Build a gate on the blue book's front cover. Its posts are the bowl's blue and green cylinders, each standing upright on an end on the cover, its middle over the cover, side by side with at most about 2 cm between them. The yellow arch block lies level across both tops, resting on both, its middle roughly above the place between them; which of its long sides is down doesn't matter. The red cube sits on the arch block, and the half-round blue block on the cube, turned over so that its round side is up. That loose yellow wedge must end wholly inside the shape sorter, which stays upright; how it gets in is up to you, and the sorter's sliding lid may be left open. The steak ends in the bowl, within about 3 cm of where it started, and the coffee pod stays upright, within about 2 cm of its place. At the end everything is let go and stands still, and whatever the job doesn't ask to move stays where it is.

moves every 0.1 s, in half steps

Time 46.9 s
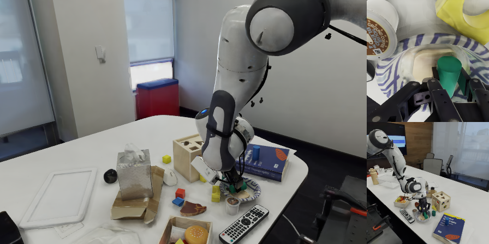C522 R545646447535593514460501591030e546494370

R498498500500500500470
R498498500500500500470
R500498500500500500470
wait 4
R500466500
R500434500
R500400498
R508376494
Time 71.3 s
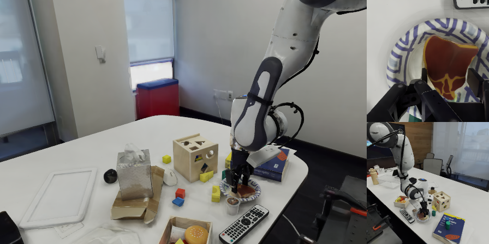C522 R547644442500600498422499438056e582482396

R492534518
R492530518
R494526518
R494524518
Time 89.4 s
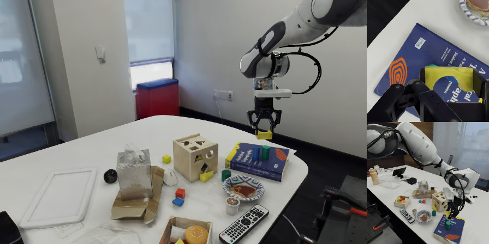C522 R581611488501594467400500498061e600491406

R488534510498508500490
R488534512498508500490
R488532512498508500490
R490532514498508500490
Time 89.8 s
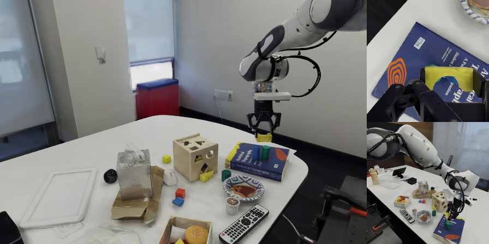C522 R581614488500594466400500499061e599493407

R490528512498508500490
R490522512500508500490
R488518510500506500490
R488514510500506500490
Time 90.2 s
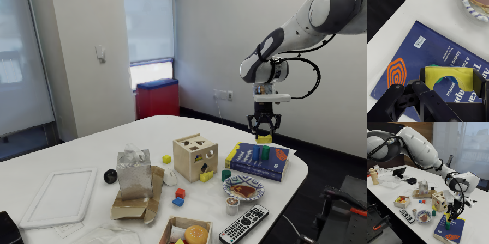C522 R581616488500594466400500500061e599495407

R486512510500506500490
R488512510500506500490
R490512508
R492510504
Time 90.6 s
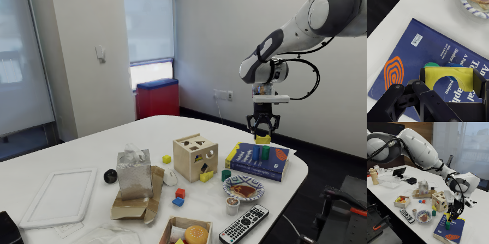C522 R580617490499594466400499502061e599496408

R494506502
hold
hold
R502496498
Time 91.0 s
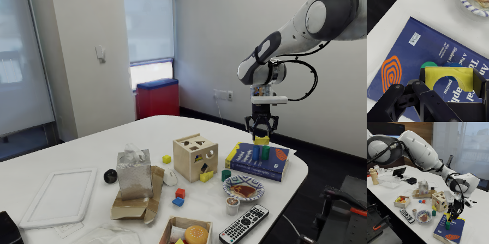C522 R579618490499594466400500502061e598498408

R504496498
R504498496
R502498496
R500498496
R500498496
R500498496
R500498496
R500498496
R500498496
R500498496
R500498496
R500498496
R500496496
R500496498
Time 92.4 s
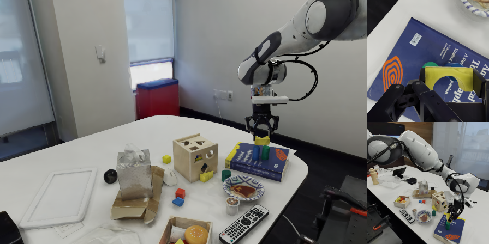C522 R579618490500594466400501503061e598498408

R500496498
hold
hold
hold
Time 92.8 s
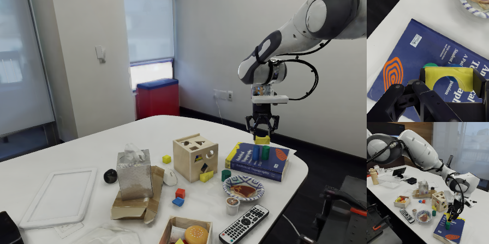C522 R579618489500594466400501503061e598498408

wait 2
R500508502
R500514502500502500490
R500514502
R500520502502504500490
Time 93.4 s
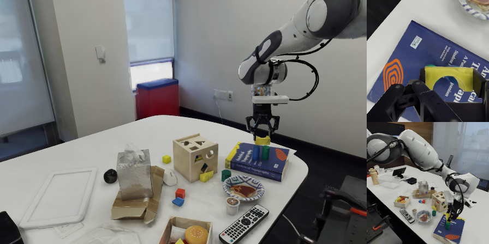C522 R579618489499594465400500503061e598497408

R498524504
R498524506502506500490
R498520506
R498516510
